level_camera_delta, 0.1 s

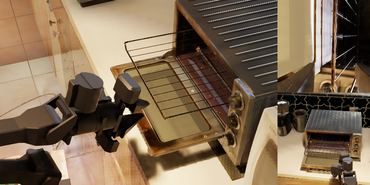R 8 738 768, 77 34 55, 32 -94 13, 33. Camera 902, 0 67 75, 100 0 0

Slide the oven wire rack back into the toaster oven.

R504501503500500500499
